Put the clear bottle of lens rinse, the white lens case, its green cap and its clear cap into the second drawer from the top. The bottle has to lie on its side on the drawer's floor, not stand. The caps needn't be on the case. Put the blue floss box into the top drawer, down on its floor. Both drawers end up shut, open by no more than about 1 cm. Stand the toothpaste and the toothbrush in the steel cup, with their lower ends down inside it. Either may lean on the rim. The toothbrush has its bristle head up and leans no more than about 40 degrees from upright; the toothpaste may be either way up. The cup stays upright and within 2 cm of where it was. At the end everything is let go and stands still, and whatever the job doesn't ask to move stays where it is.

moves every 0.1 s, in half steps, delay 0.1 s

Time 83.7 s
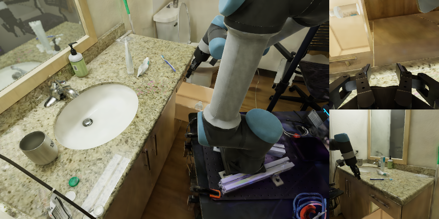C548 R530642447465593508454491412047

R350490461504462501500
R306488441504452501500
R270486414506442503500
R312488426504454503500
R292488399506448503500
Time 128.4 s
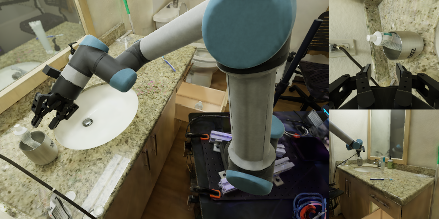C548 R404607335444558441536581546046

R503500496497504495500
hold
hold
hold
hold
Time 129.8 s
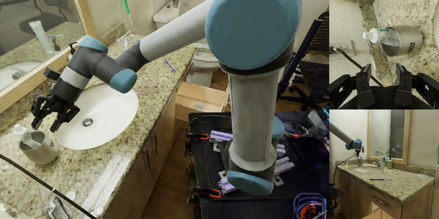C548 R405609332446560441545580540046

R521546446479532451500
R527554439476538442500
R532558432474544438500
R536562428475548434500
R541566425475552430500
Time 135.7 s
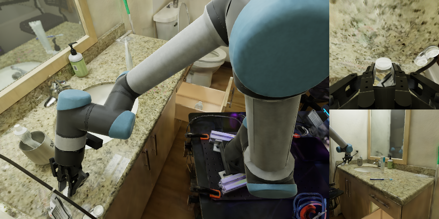C548 R423638297476585453589499454029

R499480506
R499486504
R497490504
R498492502
R498496502
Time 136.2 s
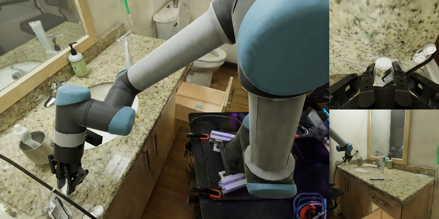C548 R424635298476585453589500454029

hold
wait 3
R501502506
R500504528498504498490
R499508564499510496490
R501512609497516492490
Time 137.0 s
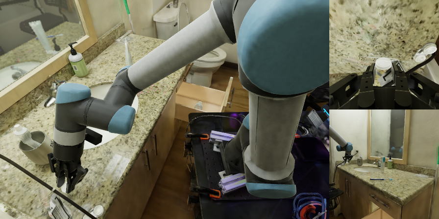C548 R423634299476585453589500454029

R509516655496522487490
R519518698492528483490
R534520737491532481490
R552522770487538478490
R547518714488530484490
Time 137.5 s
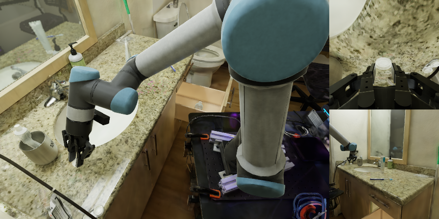C548 R424636323475585454582493443029

R567516729486534484490
R590514744482540483490
R578512694486532486490
R605510718480538485490
R632508732476544487490
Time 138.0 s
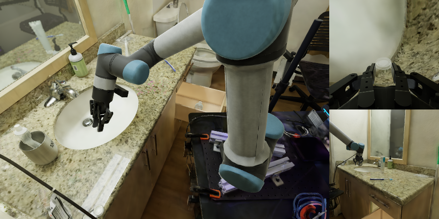C548 R433638359474584453569482430029

R612506685479536489490
R642504701477542491490
R667500707473546494490
R639500662478538495490
R668496672474544498490
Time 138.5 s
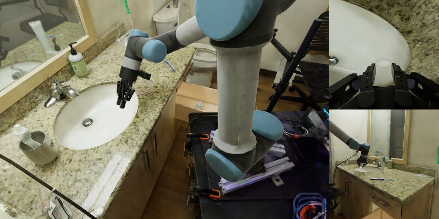C548 R450639387469581450554472421029

R691490669470550500490
R656492630476540501490
R680486634473546504490
R697482626471550508490
R719476625470556512490
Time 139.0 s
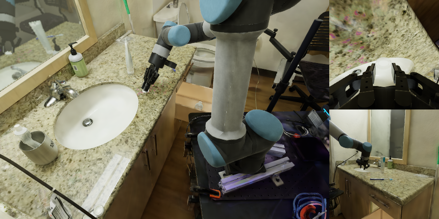C548 R475638413457574448535461415029

R677480593476544511490
R682476584476546513490
R682474571478548515490
R691470565477550517490
R692468555477552519490
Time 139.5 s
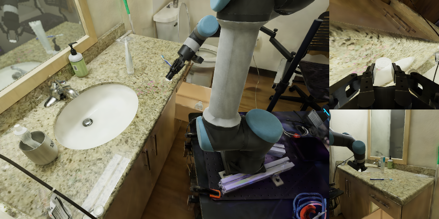C548 R506634431439564453514450415029

R682468543479550519490
R661468532483546520490
R636472521485540518490
R609476513490532515490
R578484507492522511490
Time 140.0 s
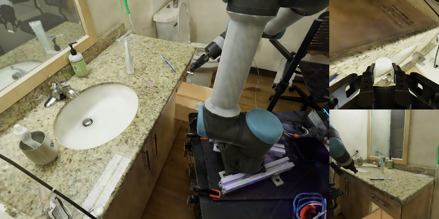C548 R530629438424554463500443418029

R548490503495514507490
R526494500497508504490
R512498498
R505500497
R501500496
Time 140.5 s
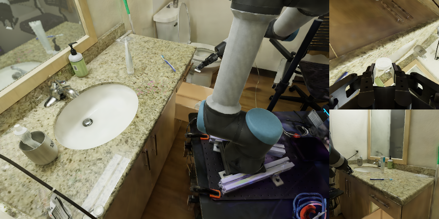C548 R540627439419549470494441419029

R501500496
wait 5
R499506504
R502520514502496498490
R504544533507494495490
R505572555513488492490
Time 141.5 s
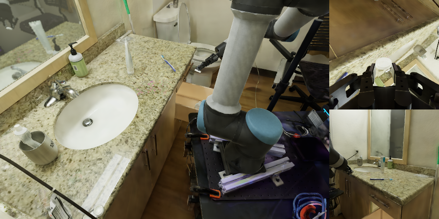C548 R540627439418549470494441420029

R506604577520484489490
R503636597524480487490
R499666613530478484490
R491694626535474483490
R484720633537472481490
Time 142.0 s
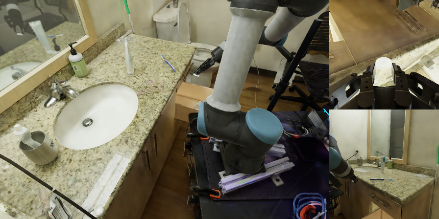C548 R541644450424557469498449414029

R484676603530478484490
R476690604532476484490
R466706600534476485490
R456732603539474483490
R461690581530478486490
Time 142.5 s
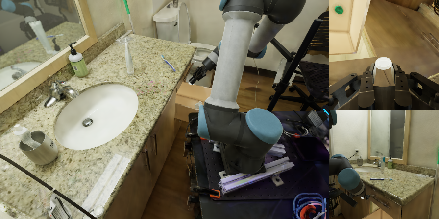C548 R538673467433568470505465407029

R453702576532478486490
R446708567534478485490
R437724562536476485490
R430730553538476485490
R430724541536476487490
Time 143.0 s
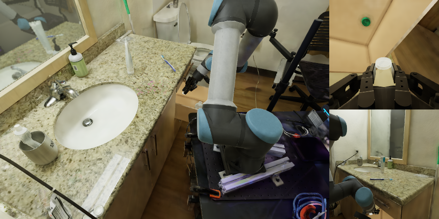C548 R532701477441577475514479403029

R431704529534478488490
R439678518530482490490
R448644509525486491490
R461606503519490495490
R474570500513492496490
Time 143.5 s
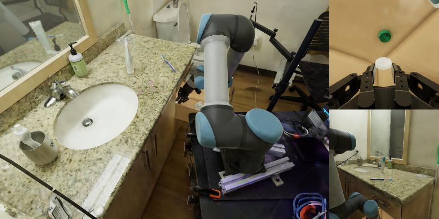C548 R522731483449584483524495403029

R484542500506496499490
R492524501
R496514501
R496508501
R496506501
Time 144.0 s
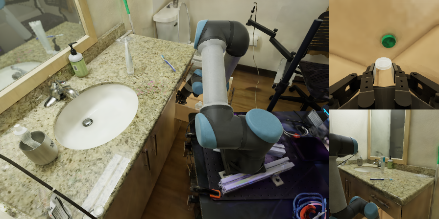C548 R520739483450586486526500403029

R496504499
hold
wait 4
R498510502
R494520503
R489532507
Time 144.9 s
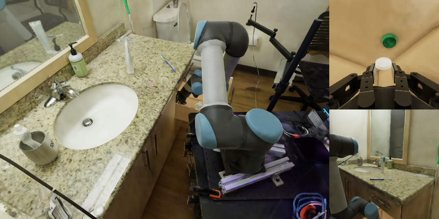C548 R519740483450586486526500404029

R487538506
R485542508
R483544508
R483544508
R483544508
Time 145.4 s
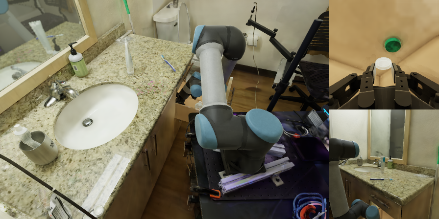C548 R517746484450586486526500404029

R487534506
R492524503
R496514501
R498508502500500498516
R498504500500500498516
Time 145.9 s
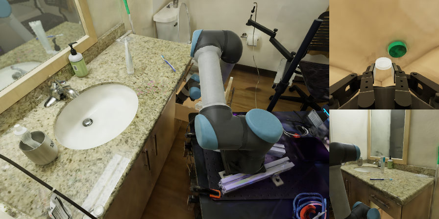C548 R515750484450586486526500404029

R500502500500500500516
R500500500500500500516
R502500500500500500516
hold
hold
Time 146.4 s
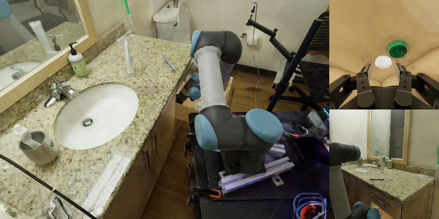C548 R515751484450586486526500404045

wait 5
R504488499
R508478497
R511466495
R515460494
R515454494500500500480
R517452494500500500480
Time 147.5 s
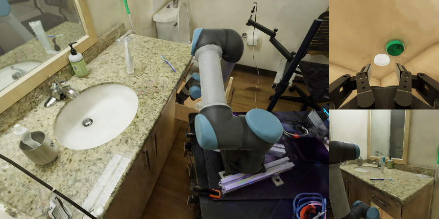C548 R516748484450586486526500404046

R517450494500500500480
R517452494
R513462496500500500489
R508472497
R504482499
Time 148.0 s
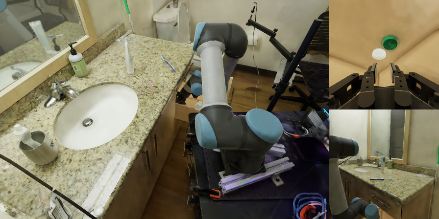C548 R519741483450586486526500404025

R502490500
R502494500
R500496500
hold
hold
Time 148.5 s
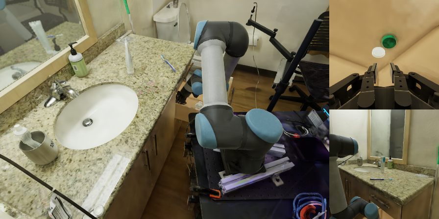C548 R519740483450586486526500404025

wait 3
R503494505
R515476510
R532448520498498502500
R554412532498496502500
R576374537495494503500
R598338540493494505500
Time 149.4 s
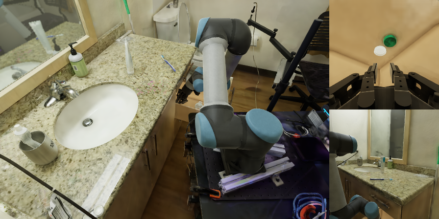C548 R521736484450585486527499404025

R614304536493492507500
R628276526492492511500
R603320516493494509500
R607304503494494511500
R609290487494494511500
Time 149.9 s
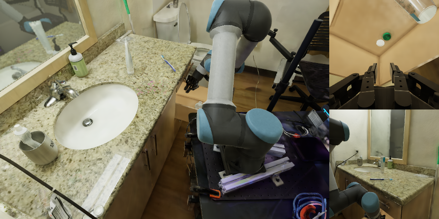C548 R538707490448583480531497405025

R617266472494494513500
R593312472494496511500
R590302460494496513500
R586302447496496514500
R583292437496496516500
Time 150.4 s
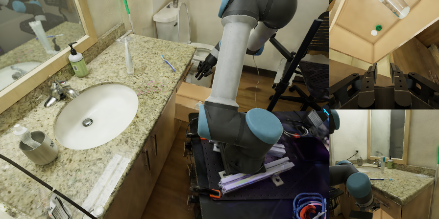C548 R553676487443579477533496406025

R579294428496496516500
R567312426498496514500
R552344432498496512500
R536384446499498510500
R523426465499498506500
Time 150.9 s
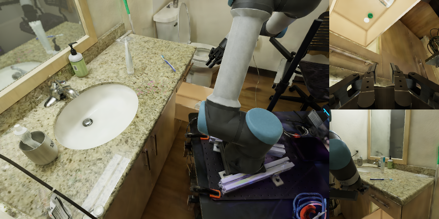C548 R564650478438575474535497407025

R513458480
R508478489
R503490494
R503496496
hold
